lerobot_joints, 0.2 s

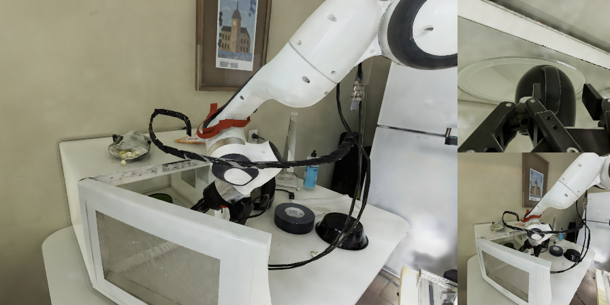R joints 31 30 -18 -113 139 168 -136, 667 119 132, 68 21 -70, -29 96 1, 50. Camera 197 552 534, 57 -76 -29, -79 -61 5
{"j1.pos": 30.9, "j2.pos": 30.3, "j3.pos": -18.2, "j4.pos": -113.4, "j5.pos": 139.5, "j6.pos": 168.1, "j7.pos": -136.0, "grip.pos": 56}

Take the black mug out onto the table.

{"j1.pos": 31.1, "j2.pos": 33.8, "j3.pos": -18.4, "j4.pos": -109.6, "j5.pos": 140.3, "j6.pos": 169.9, "j7.pos": -135.1, "grip.pos": 57}
